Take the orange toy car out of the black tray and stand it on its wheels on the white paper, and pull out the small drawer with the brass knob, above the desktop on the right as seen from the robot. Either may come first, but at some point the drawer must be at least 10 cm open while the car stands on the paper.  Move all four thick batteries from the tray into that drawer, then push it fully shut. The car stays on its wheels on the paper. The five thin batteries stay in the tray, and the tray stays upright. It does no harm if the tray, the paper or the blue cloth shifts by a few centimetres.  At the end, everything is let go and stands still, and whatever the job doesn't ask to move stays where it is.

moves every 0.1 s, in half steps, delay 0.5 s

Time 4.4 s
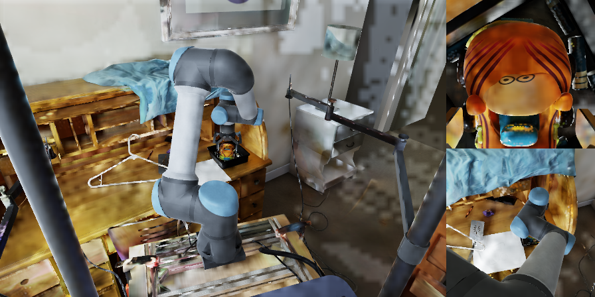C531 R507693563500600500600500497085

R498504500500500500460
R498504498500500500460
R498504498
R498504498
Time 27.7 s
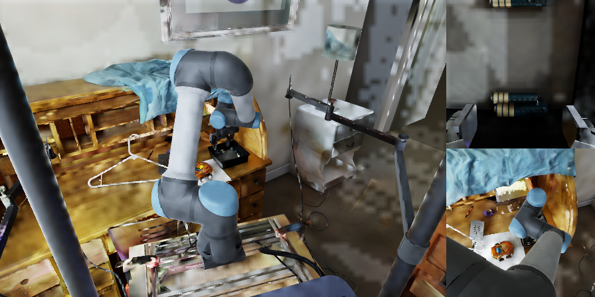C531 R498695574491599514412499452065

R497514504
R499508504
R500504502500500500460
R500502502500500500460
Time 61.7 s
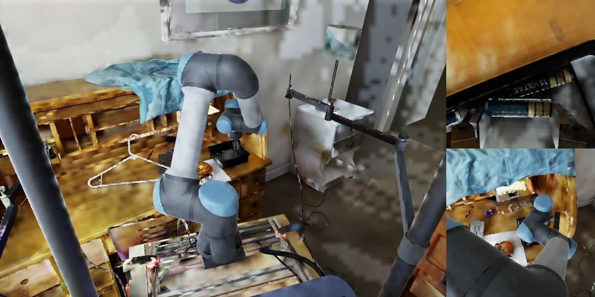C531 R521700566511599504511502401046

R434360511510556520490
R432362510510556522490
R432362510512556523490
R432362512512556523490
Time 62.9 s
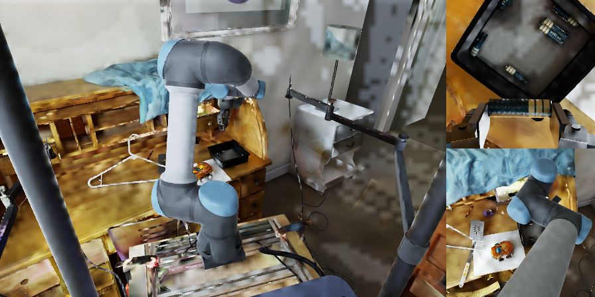C531 R501655568492599511454506412046

R401382555512556523490
R421406545509542516490
R444432531506530511490
R466456517505516507490
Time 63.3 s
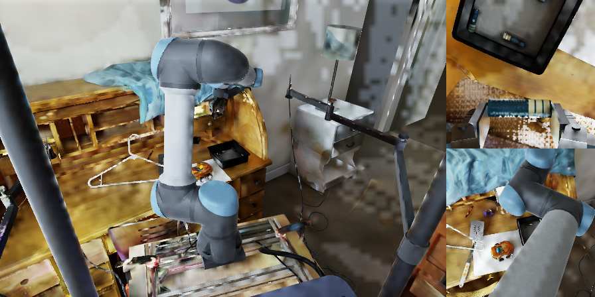C531 R492641571487598517433504426046

R482472508502508502490
R489482504
R494488501
R496492499
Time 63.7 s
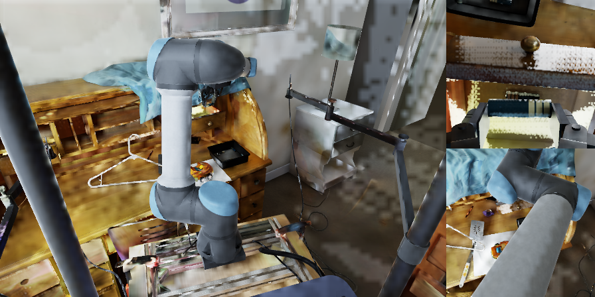C531 R482630577483596524419501441046

R498494500
hold
hold
hold
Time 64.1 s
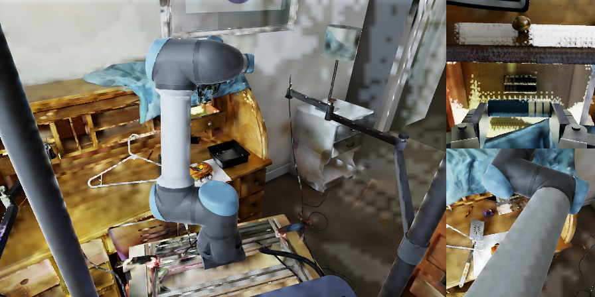C531 R480627578483595525417500444046

hold
hold
hold
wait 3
R500514502
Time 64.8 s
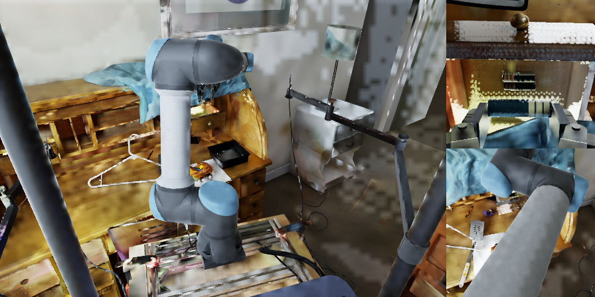C531 R479626578483595525417500444046

R499526506
R496536507
R494546509
R492552511
R492556511
R492554511
R490556510
R490556510
R490558510
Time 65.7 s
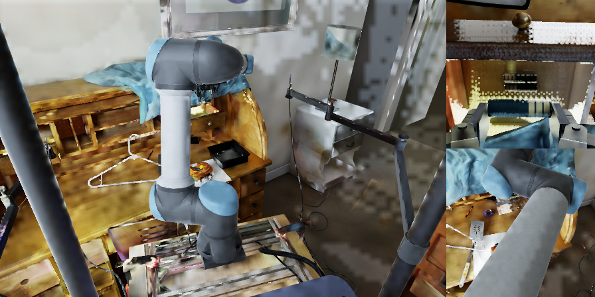C531 R479629579483595526417501444046

R489558512
R489560512
R489560512
R490558510
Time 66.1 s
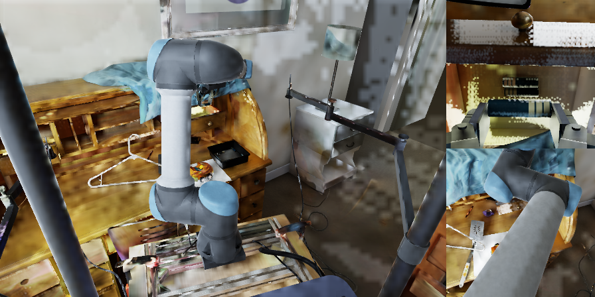C531 R478635580483595526417501444046

R490556510
R490556510
R490558510
R490558510
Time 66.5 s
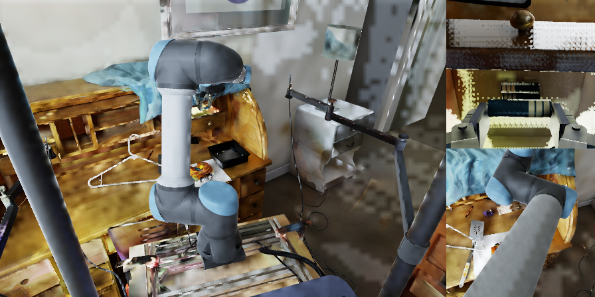C531 R477640582483595526417501444046

R490560510
R490560510
R490558508
R490558508
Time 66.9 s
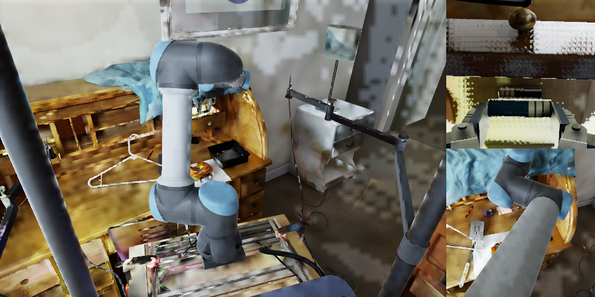C531 R477645583483595526417501444046

R490558508
R492546507
R493536503498500502514
R496526501498500502510
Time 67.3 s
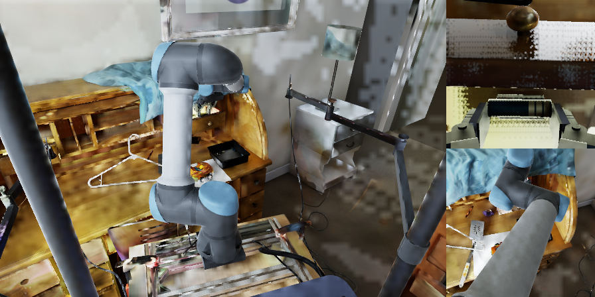C531 R476651584483595526417501444046

R496518499498500502510
R496514499500500502510
R496512499500500500506
R496512499
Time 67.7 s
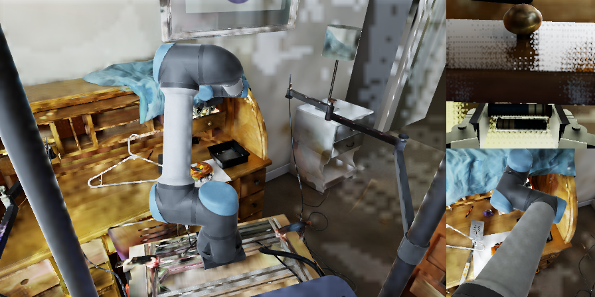C531 R475656586483595526417501444046

R498508500
R498506500
hold
hold
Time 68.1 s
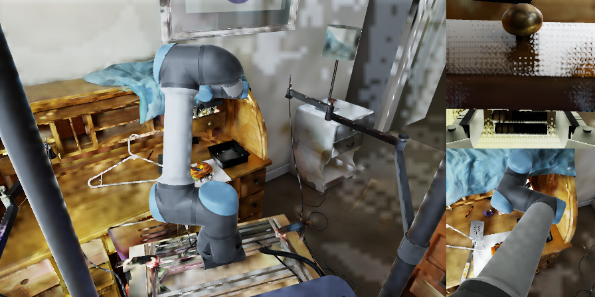C531 R475657586483595526417500444056

hold
hold
R506466493
R511434486
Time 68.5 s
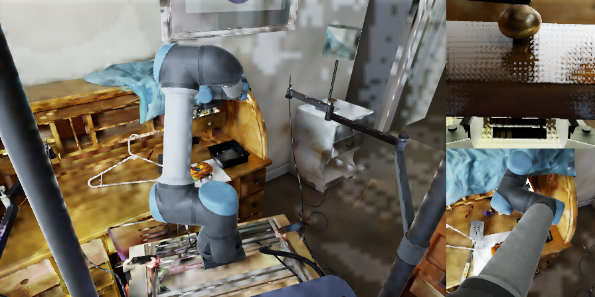C531 R474659586483595526417500444056

R517398477
R522368472
R534362454500492498500
R546362438499486496500
R556372420499478494500
R564380407498472491500
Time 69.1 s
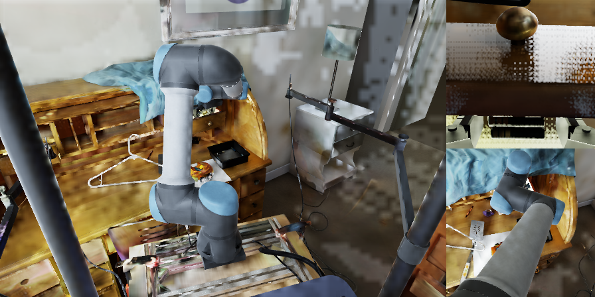C531 R475656584483595525417500444056

R553410425500476492500
R538438445499484494500
R523462468501490496500
R512478482
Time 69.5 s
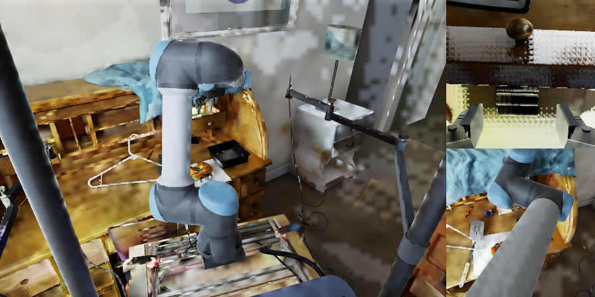C531 R479641578483596524419500441056

R506486491
R503490495
R503492496
R502494498
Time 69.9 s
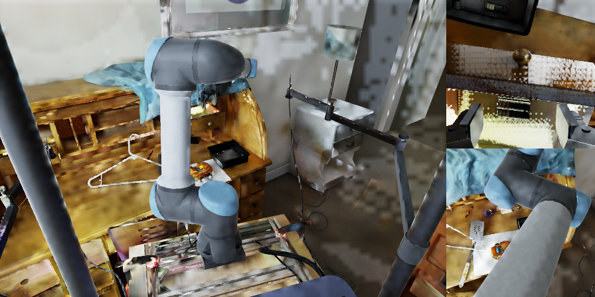C531 R484631570484596521425502434056

hold
hold
hold
hold
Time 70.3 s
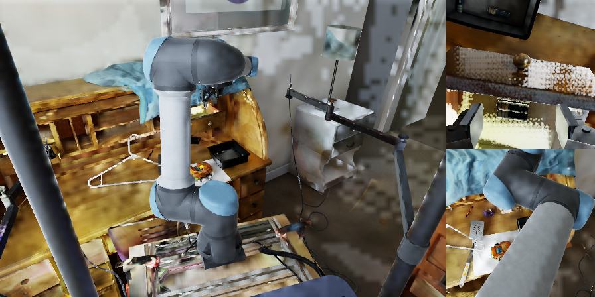C531 R485630569484596522426503433056

hold
R502504502
R507514504500494498500
R519530506499486494500
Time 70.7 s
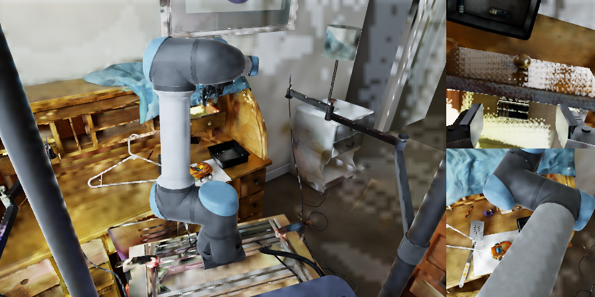C531 R486629569484596522426503433056

R531550507500476490500
R545572508499466484500
R560590506500456480500
R571608505499448475500
R581622503498440473500
R588632498496434471500
R593640493494428470500
R597646486492424470500
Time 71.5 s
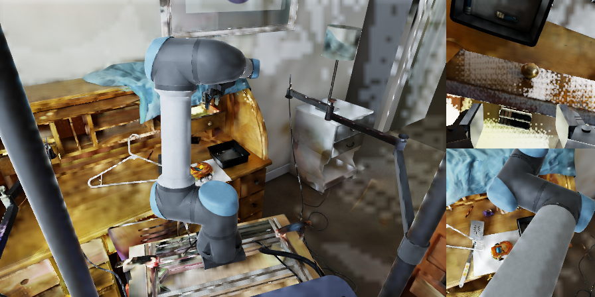C531 R489634570486597521432506427056

R598648480490422471500
R596646473488422471500
R592642468485422472500
R587636463485424474500
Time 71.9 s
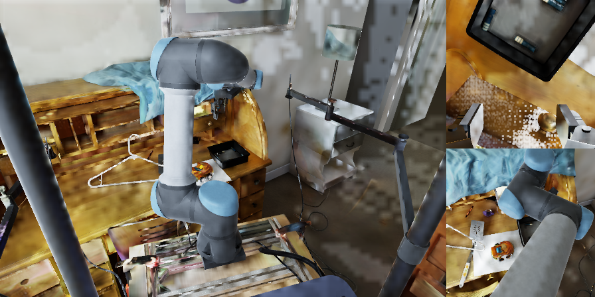C531 R498647570492598518452512413056

R582628460484428478500
R574618460484434480500
R566604461485440483500
R554590464487448485500
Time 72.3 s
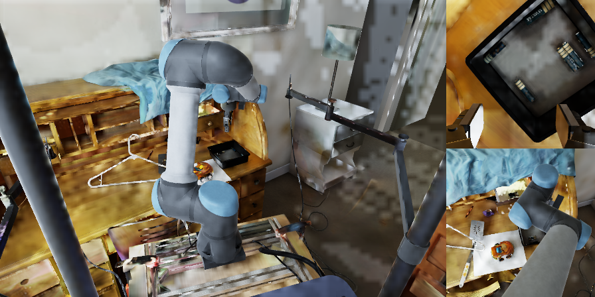C531 R511665568500599513488513402056

R545574469488458489500
R532554476491470492500
R520538484493480494500
R512524490495490497500
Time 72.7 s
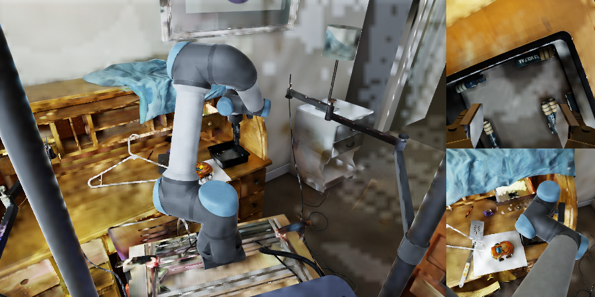C531 R520680563507599508518507402056

R506516493496494499500
R503512496
R503508496
R500508498
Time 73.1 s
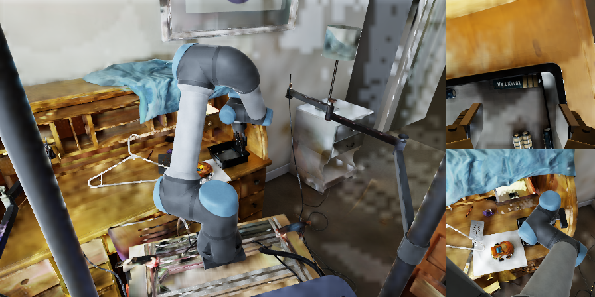C531 R525687560510599506533502406056

R500504498
hold
hold
hold
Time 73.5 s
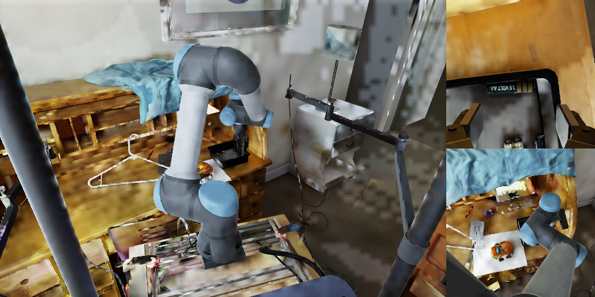C531 R526688560511599504536500407056

hold
R500506502502500498463
R501514504502500498463
R501526506502502498460
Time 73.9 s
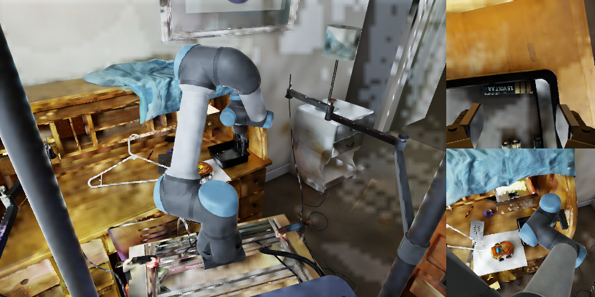C531 R526689559510599504537500407056

R503536507500502498460
R500542508500502498462
R500546508500500498476
R500540508500500498487
R500534508500500500489
